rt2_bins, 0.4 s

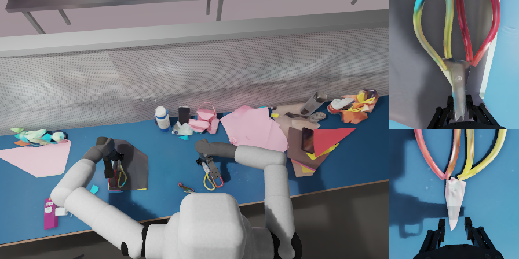R 389 -2 32, 0 1 -100, -56 83 0, 32. L 391 496 19, 0 0 -100, -8 100 0, 20. Camera 56 57 1256, 40 0 -92, 2 -100 1

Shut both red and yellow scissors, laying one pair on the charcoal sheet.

0 123 117 138 134 127 115 142 128 128 126 128 128 127 140
